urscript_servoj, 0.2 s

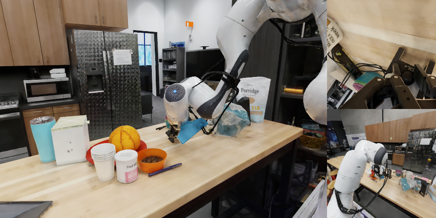R joints -38 29 41 -127 -103 134 90, 606 -60 50, 47 -51 -72, 23 86 -46, 28. Camera -13 530 398, 76 -60 -25, -63 -78 -3
servoj([-0.6671, 0.5020, 0.7133, -2.2229, -1.8064, 2.3370, 1.5743])
rq_move(174)

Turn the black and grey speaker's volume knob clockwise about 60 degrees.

servoj([-0.6818, 0.4972, 0.7152, -2.2234, -1.8055, 2.3771, 1.5630])
rq_move(176)
